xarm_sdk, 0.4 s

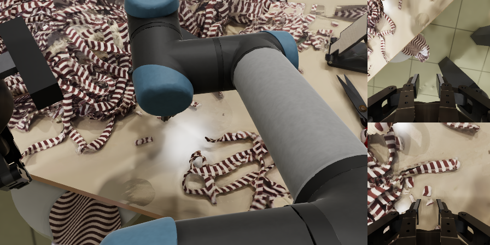R 611 190 31, 0 0 -100, -36 -93 0, 24. L 324 254 301, 1 -1 -100, -67 -74 0, 28. Camera 163 -2 768, 50 16 -85, 31 -95 0
right.set_servo_cartesian([610.7, 189.7, 30.6, -179.8, -0.1, -20.8])
right.set_gripper_position(238)
left.set_servo_cartesian([323.9, 254.2, 301.1, 180.0, -0.6, -42.0])
left.set_gripper_position(278)

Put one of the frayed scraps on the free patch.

right.set_servo_cartesian([608.7, 188.2, 21.8, -180.1, 0.2, -21.0])
right.set_gripper_position(235)
left.set_servo_cartesian([323.8, 254.3, 301.2, 179.9, -0.7, -42.0])
left.set_gripper_position(279)
